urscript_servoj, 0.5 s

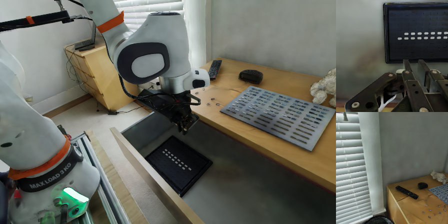R joints -6 2 -5 -163 0 166 -17, 354 -75 17, 1 0 -100, -7 100 0, 17. Camera 121 -403 407, 40 69 -60, 79 -60 -16
servoj([-0.1125, 0.0359, -0.0929, -2.8443, 0.0017, 2.8953, -0.2925])
rq_move(205)

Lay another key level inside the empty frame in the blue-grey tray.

servoj([-0.1459, 0.3542, -0.0107, -2.8031, 0.0588, 3.1711, -0.3010])
